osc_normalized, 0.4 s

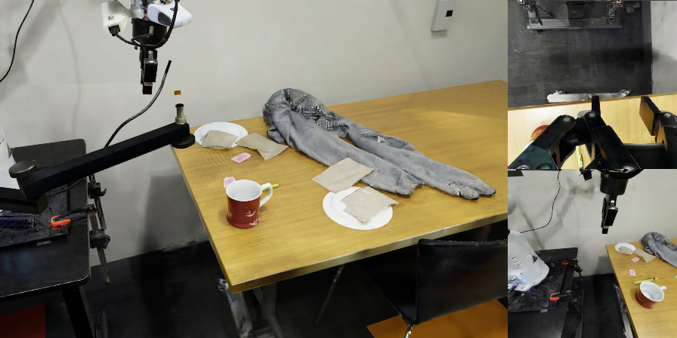R 377 31 342, -16 10 -98, 6 99 9, 45. Camera 281 -1011 779, 28 79 -55, 95 -33 1

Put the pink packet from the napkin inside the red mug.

[0.565, -0.267, -0.312, -0.059, -0.139, 0.070, -0.04]
